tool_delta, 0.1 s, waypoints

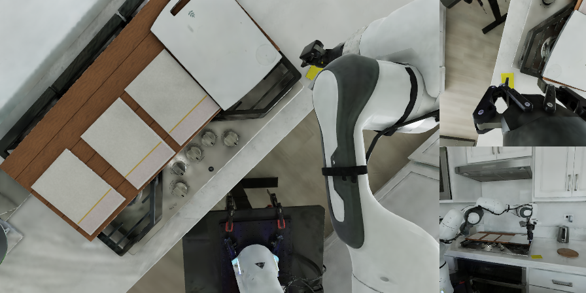R 270 629 87, -7 100 -5, -88 -4 47, 76. Camera 759, 4 99 -16, 100 -4 0

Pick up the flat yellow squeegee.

R469481517503502500496
